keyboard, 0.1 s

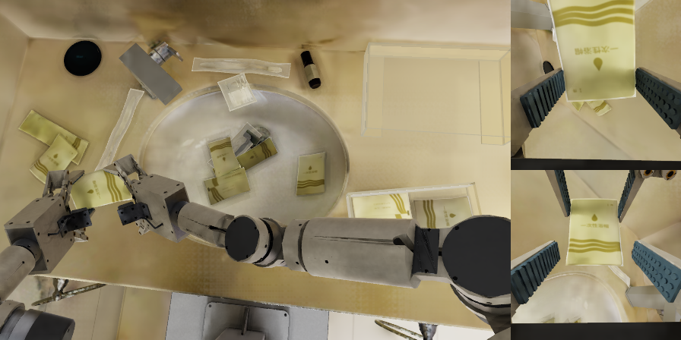R -303 627 124, -80 52 31, -11 -64 76, 75. L -371 638 120, -8 81 58, 3 59 -81, 68. Camera 743, -9 97 23, 100 9 0

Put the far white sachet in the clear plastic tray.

R> a5 f5 w3 L> x11
